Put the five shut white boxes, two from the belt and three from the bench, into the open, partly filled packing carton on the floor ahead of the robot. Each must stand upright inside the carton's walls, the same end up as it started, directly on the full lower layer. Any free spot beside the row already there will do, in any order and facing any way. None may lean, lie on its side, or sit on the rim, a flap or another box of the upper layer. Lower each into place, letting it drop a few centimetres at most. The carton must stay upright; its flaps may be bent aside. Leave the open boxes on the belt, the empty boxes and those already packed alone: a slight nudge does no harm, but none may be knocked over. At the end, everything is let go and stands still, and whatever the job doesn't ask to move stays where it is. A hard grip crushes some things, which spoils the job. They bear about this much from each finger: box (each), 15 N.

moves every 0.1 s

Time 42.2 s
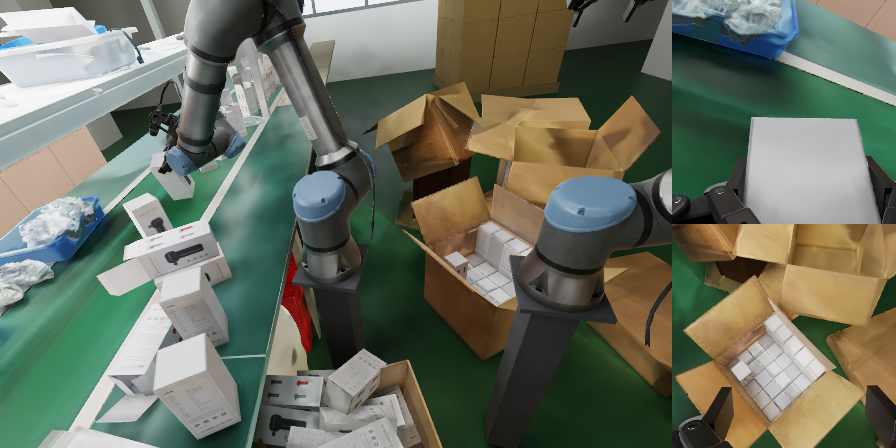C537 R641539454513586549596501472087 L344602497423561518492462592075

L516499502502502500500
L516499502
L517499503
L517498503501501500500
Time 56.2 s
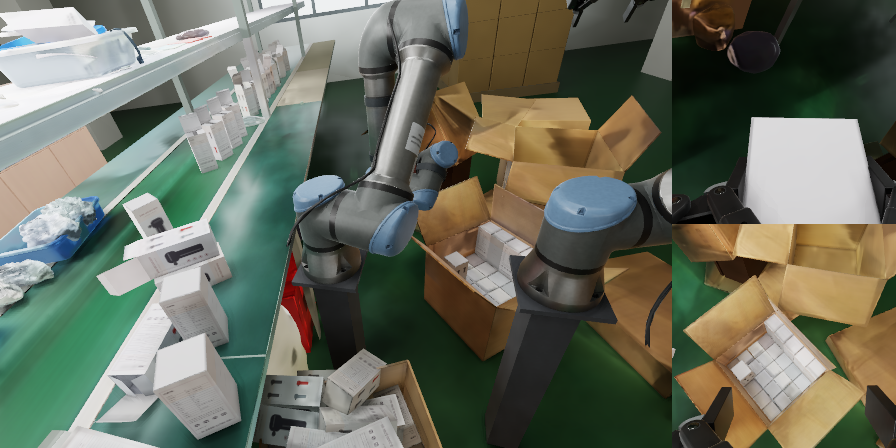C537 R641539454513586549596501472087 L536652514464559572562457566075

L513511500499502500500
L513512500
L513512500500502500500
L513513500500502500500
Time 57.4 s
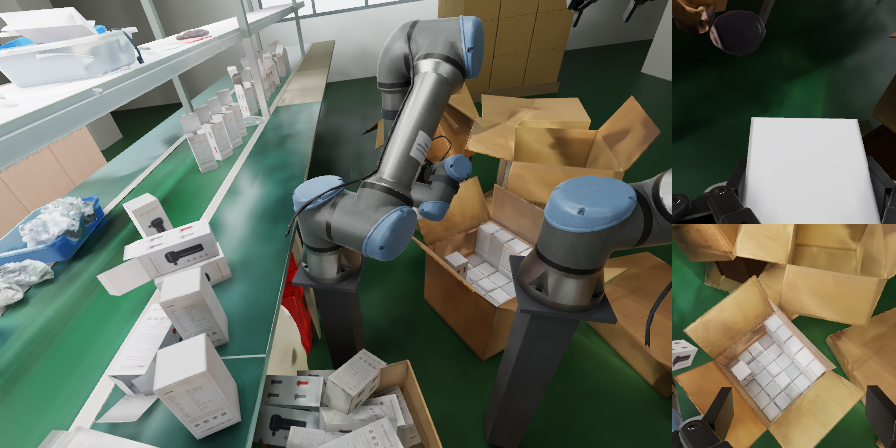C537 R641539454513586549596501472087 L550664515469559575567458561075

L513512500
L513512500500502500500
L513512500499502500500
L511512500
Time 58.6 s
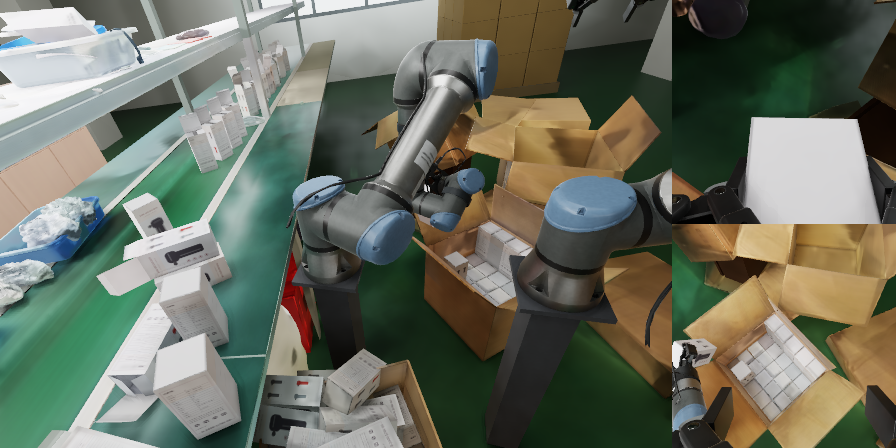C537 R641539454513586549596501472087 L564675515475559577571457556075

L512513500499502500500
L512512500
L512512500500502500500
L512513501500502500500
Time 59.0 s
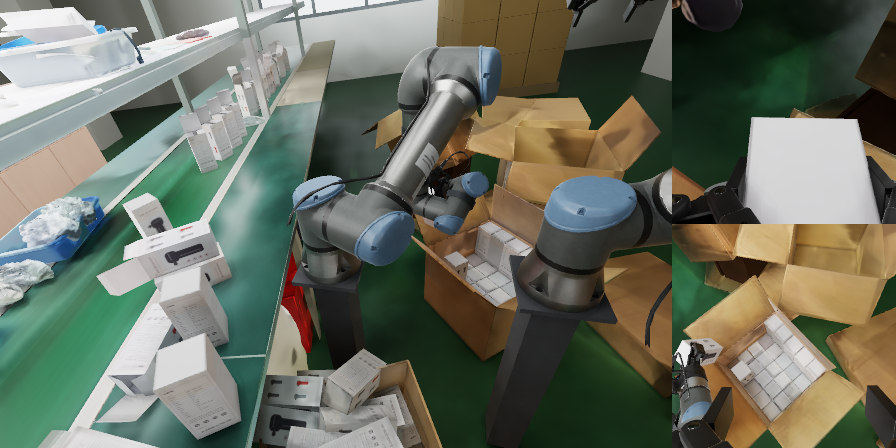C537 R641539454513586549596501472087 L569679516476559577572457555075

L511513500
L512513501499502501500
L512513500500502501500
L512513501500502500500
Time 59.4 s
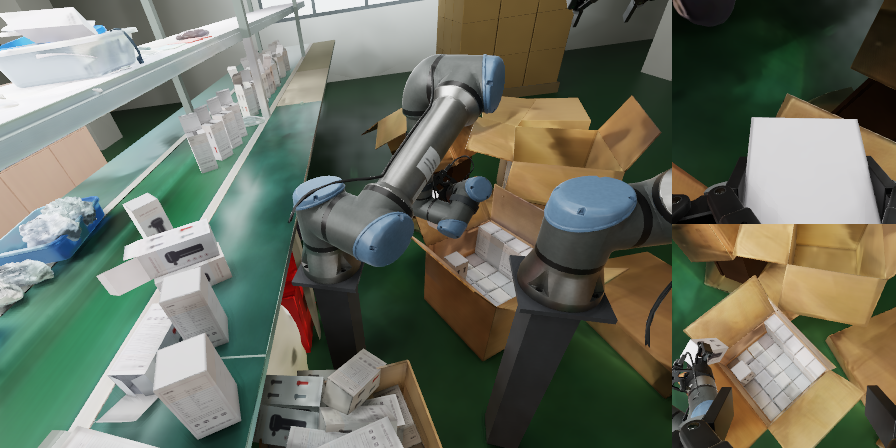C537 R641539454513586549596501472087 L573683516478559578573458553075

L512512500500502500500
L512512501
L511513500499502501500
L507509500
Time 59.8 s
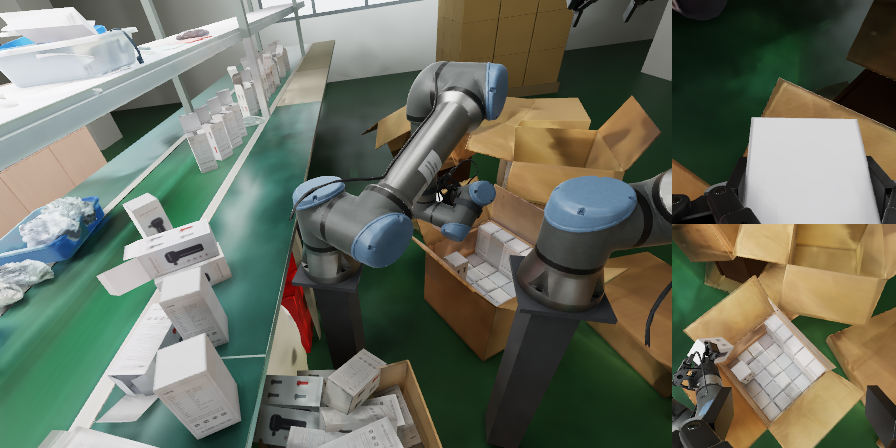C537 R641539454513586549596501472087 L578687516480559578574457551075

L506508500
L507509500500501500500
L508510501
L507509500500502501500
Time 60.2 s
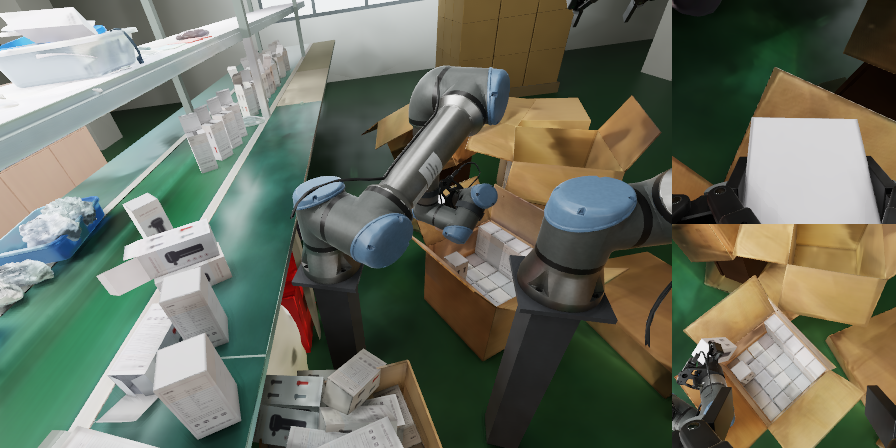C537 R641539454513586549596501472087 L580689517481559578575457550075

L506508500
L505508500
L505507501
L504507500
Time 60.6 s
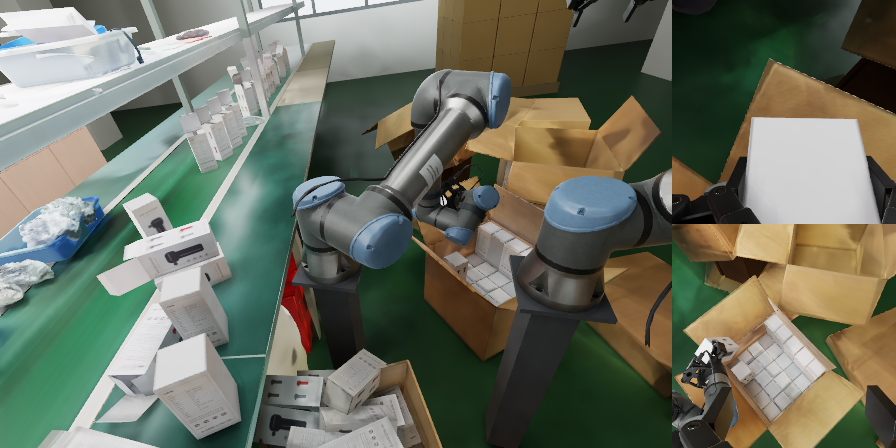C537 R641539454513586549596501472087 L583691517481559579576458550075

L504507500499501500500
L503506500
L503505500
L502505500
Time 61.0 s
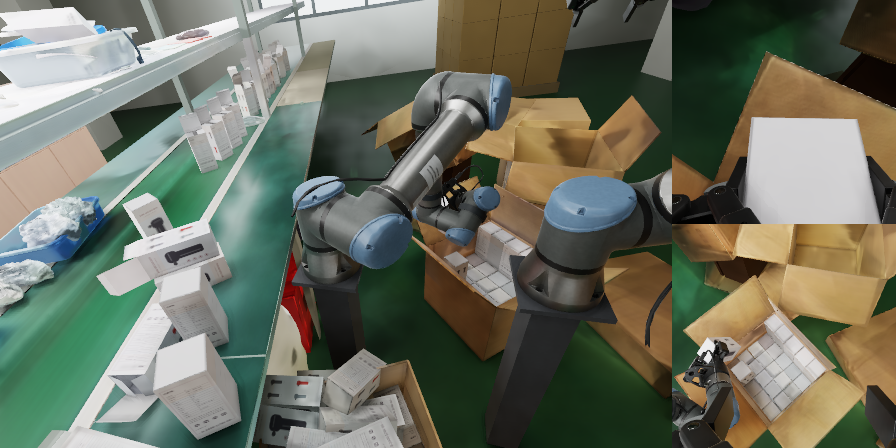C537 R641539454513586549596501472087 L584693517482559578576458549075

L502505499
L502505499
L502504500
L502504500
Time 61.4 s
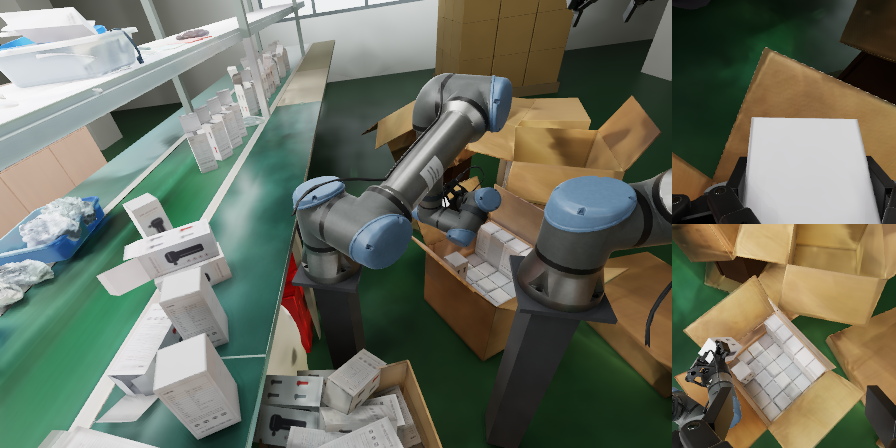C537 R641539454513586549596501472087 L585694517482559578576458549075

L502504500500501501500
L501504499
L501504500
L501503500
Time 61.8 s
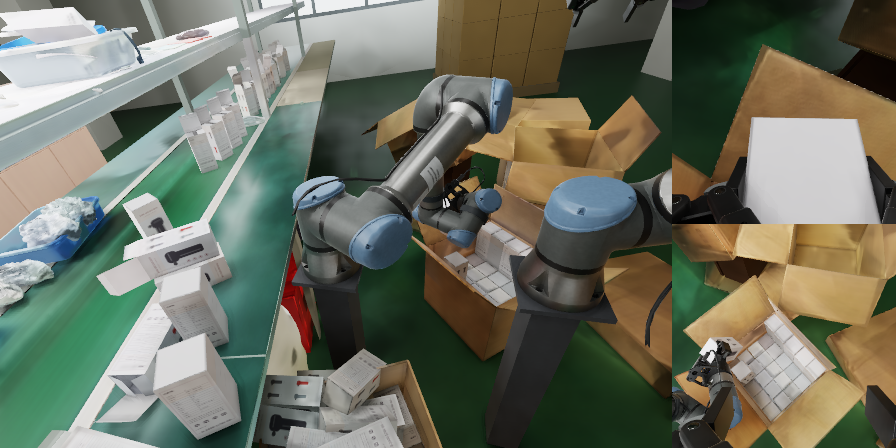C537 R641539454513586549596501472087 L586694518483559579577458548075

L502504500
L501504499
L501504499
L501504499
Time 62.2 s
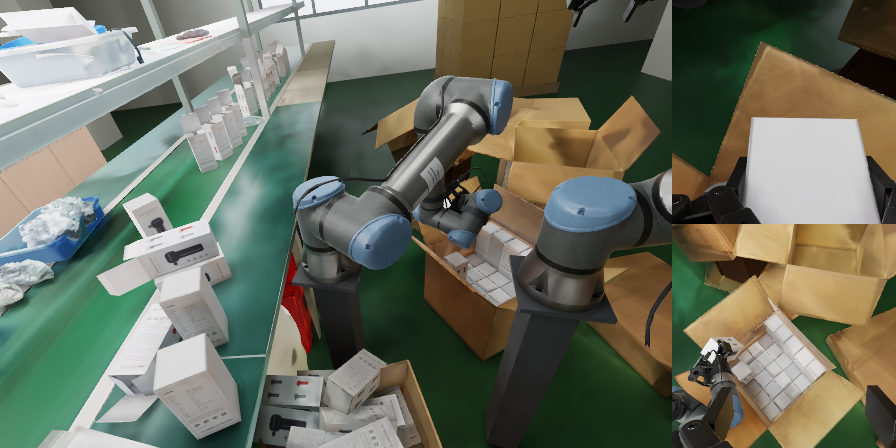C537 R641539454513586549596501472087 L586695518483559579577458548075

L502504500
L501503500
L500502500
L499502499
L499502499
L499502499
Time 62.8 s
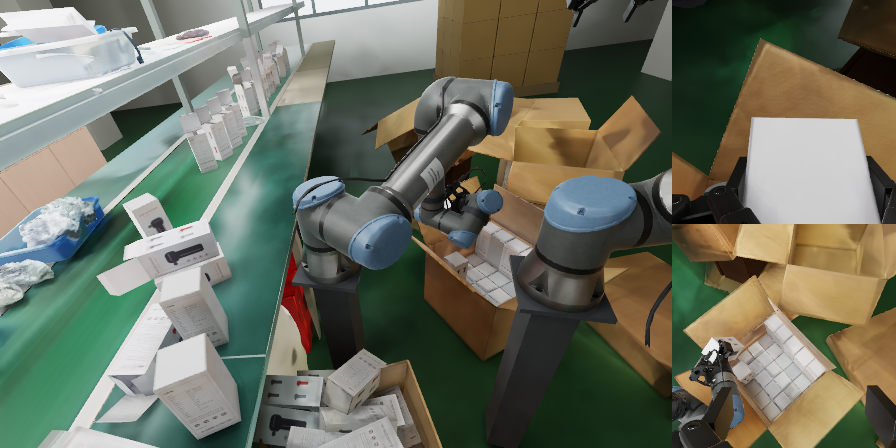C537 R641539454513586549596501472087 L587696518483559579577458548075

hold
hold
L504504501499501500500
L508509502499502501500
L512512502
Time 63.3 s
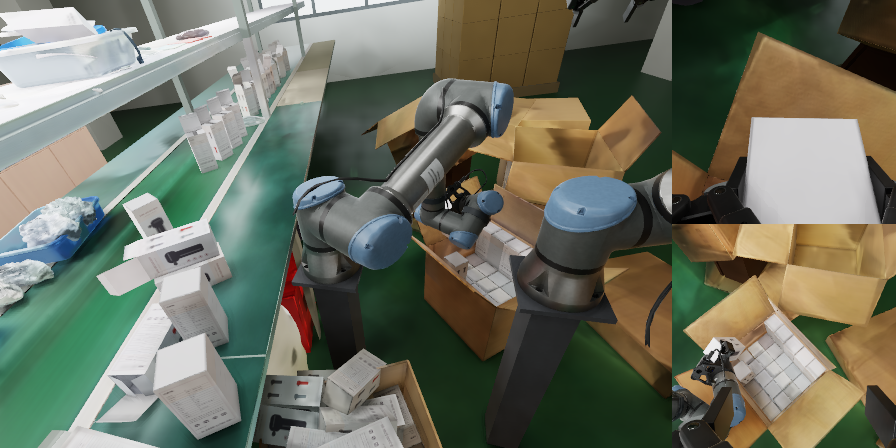C537 R641539454513586549596501472087 L588698518483560578578459548075

L512512502
L511511502500502501500
L511512502
L511512502
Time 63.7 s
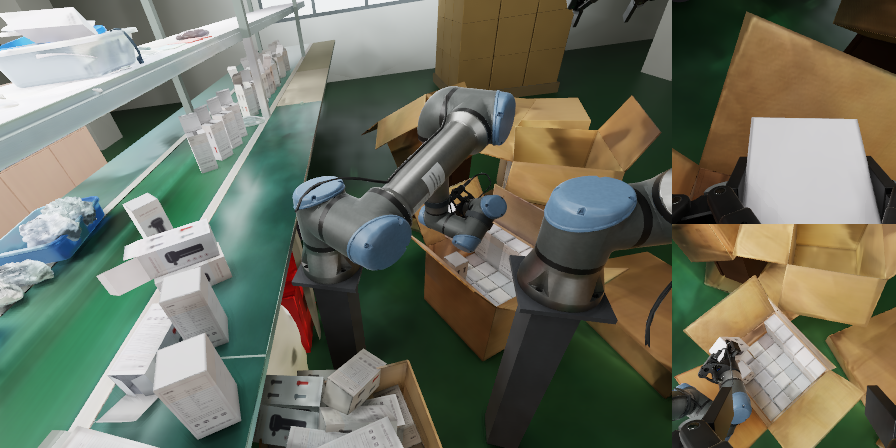C537 R641539454513586549596501472087 L592702519484560579579460546075

L512512502499501500500
L511512503499502500500
L511512502
L511513502500502501500
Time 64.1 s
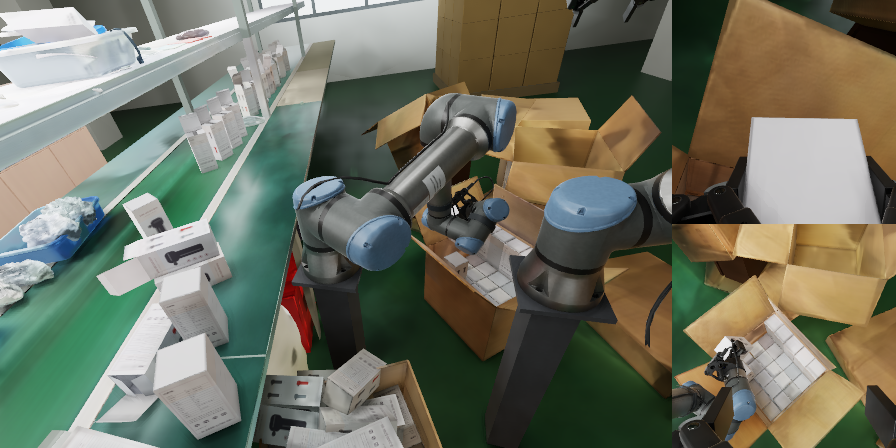C537 R641539454513586549596501472087 L596707519485560578580461545075

L511512502
L511513503500502501500
L510512503
L511513503499502501500
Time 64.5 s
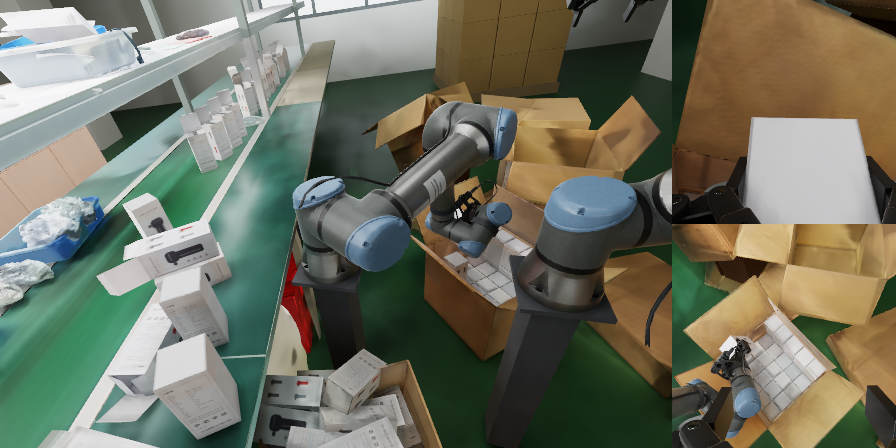C537 R641539454513586549596501472087 L600711520486560579581462544075

L511512502
L511513502
L510513502500501501500
L509513503
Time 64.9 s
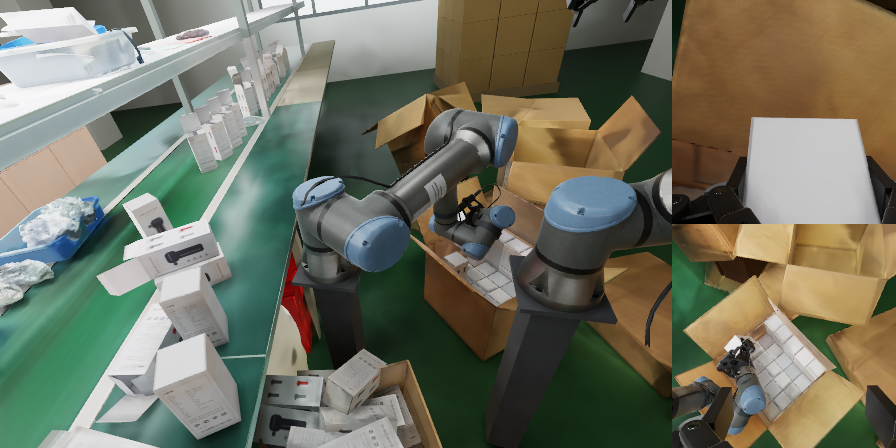C537 R641539454513586549596501472087 L604716521486560578582463543075

L509513503499502501500
L509514503
L510514503
L509514503500501501500
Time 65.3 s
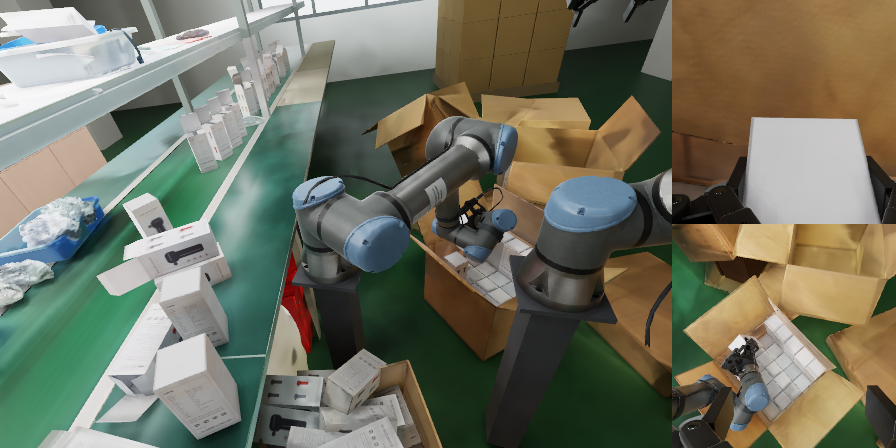C537 R641539454513586549596501472087 L607721522487561578583464542075

L509513502
L508513502
L508514503500501500500
L508514503
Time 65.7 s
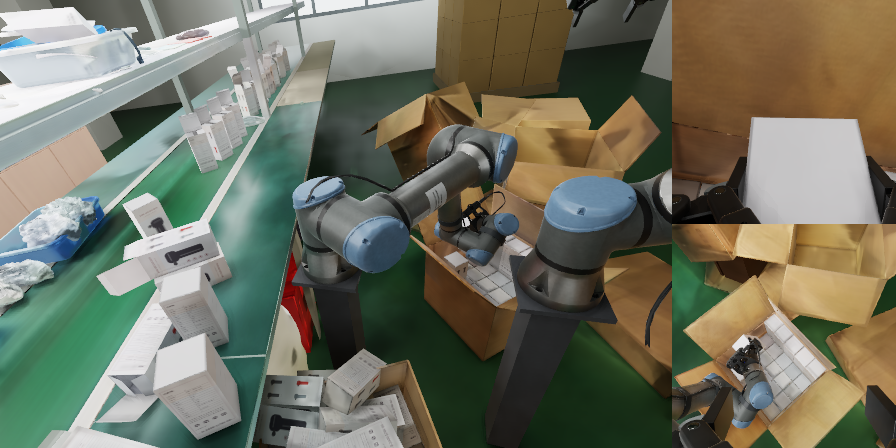C537 R641539454513586549596501472087 L610726523488561578584464541075

L508515503499502501500
L508514503
L507515503
L507514503
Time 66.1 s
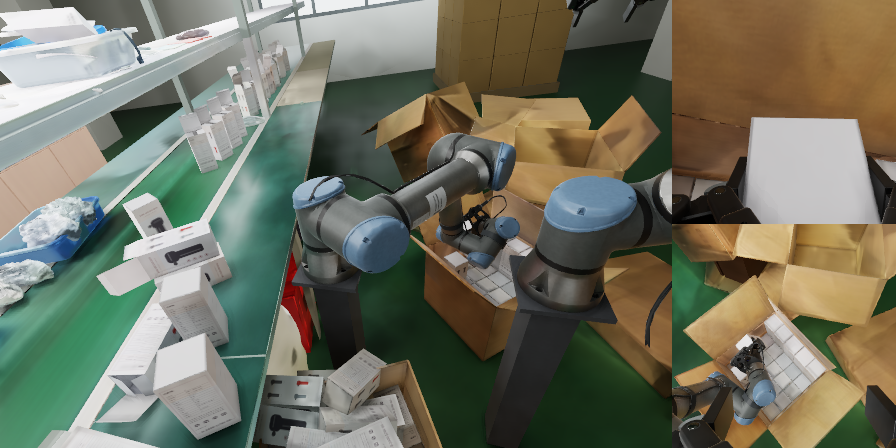C537 R641539454513586549596501472087 L613731524488561578585466540075

L508514502
L507514502500501500500
L506515502
L505516503
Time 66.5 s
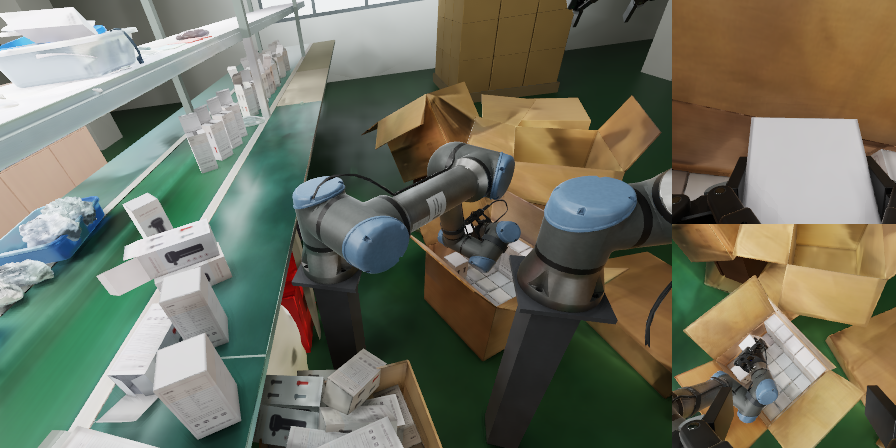C537 R641539454513586549596501472087 L615736525489561578585466539075

L505516503
L505516502
L505515502
L506515503
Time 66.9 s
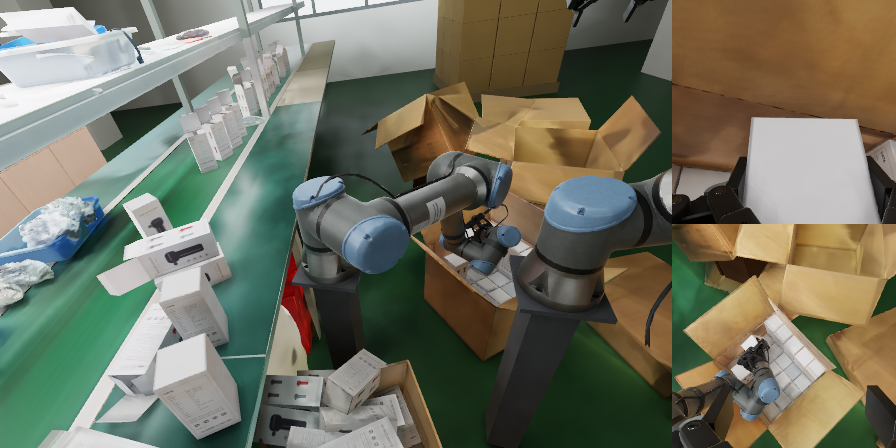C537 R641539454513586549596501472087 L617742526489561578585466539075

L505515503
L505513502498501505500
L505510502496501509500
L507508503494501513500
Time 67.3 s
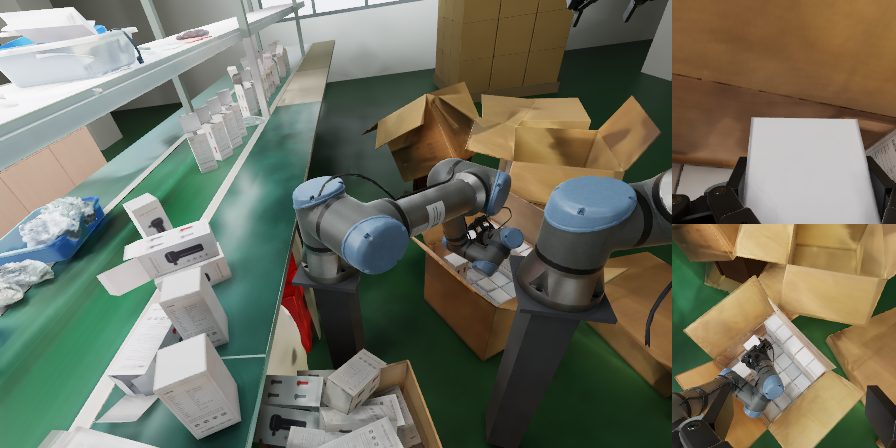C537 R641539454513586549596501472087 L619747526485563576588473540075

L507509504494500513500
L507509503494500513500
L506509503495500512500
L505507502496500509500
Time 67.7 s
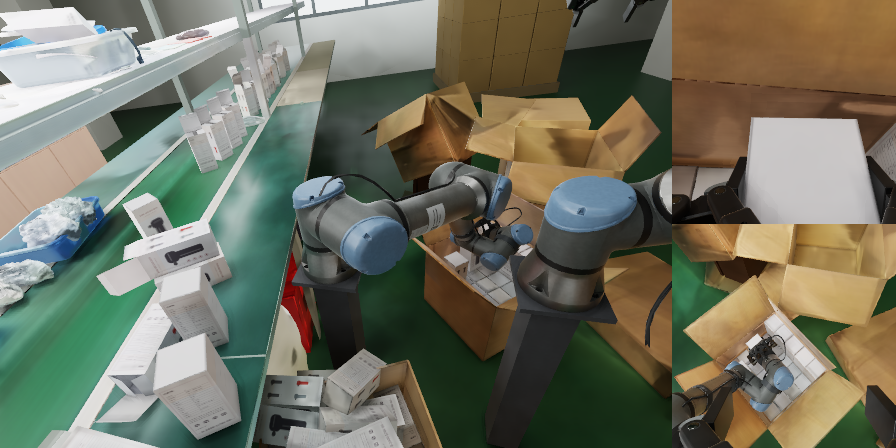C537 R641539454513586549596501472087 L621750528474565572591491541075

L504506502497500506500
L502504501498500503500
L501502501
L500500500500500500513
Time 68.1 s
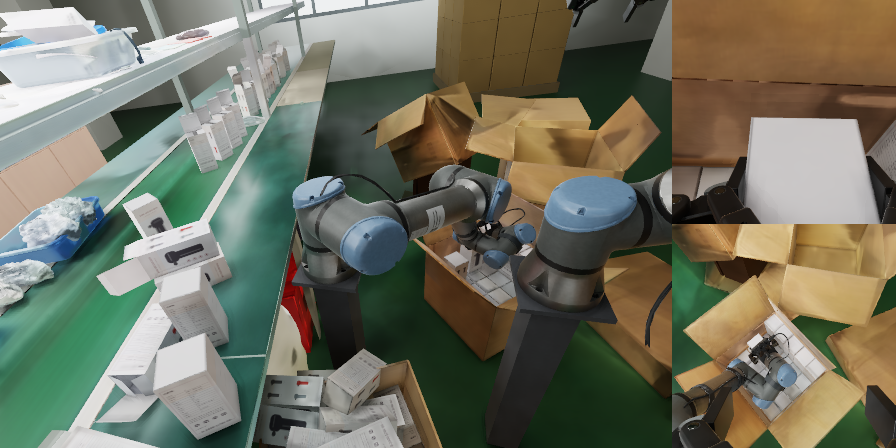C537 R641539454513586549596501472087 L622751528472566570591495541075

L500500500500500500513
L500500500500500500512
hold
hold
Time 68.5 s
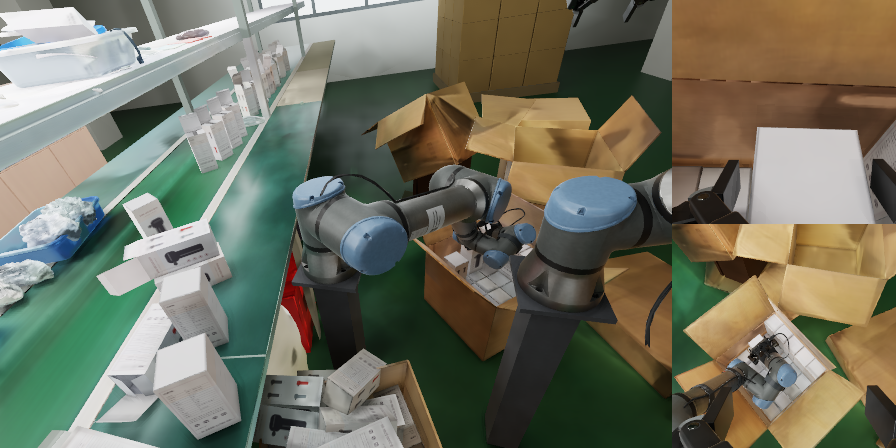C537 R641539454513586549596501472087 L622751528472565570591495541087

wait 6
L500494500
L500488499
L501487500
L502486500
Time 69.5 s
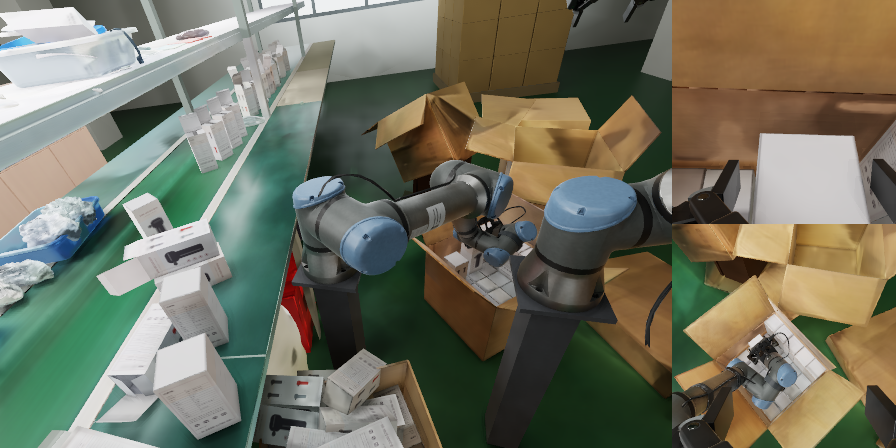C537 R641539454513586549596501472087 L622748528472566570591496541087

L501486500
L501487499
L501487500
L502486500
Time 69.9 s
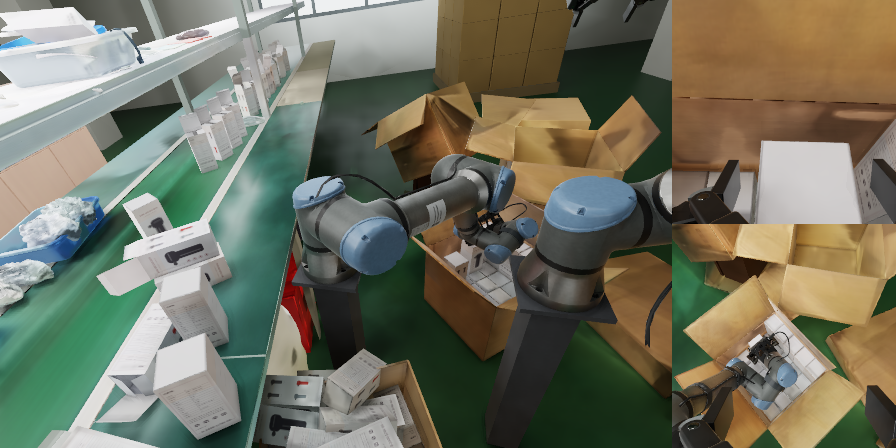C537 R641539454513586549596501472087 L622744527472566570591496541087

L501487500
L501493500
L501498500
hold
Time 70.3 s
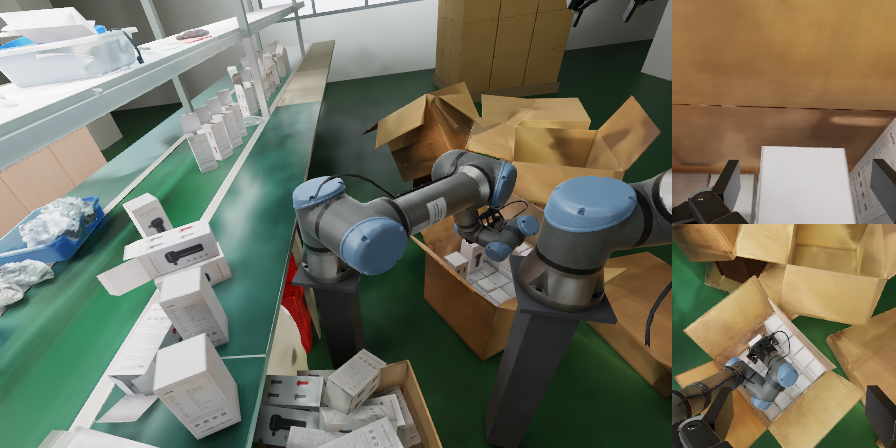C537 R641539454513586549596501472087 L622742527472566570591495541087

hold
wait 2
L499497503
L498488510499499499500
L496475521499498497500
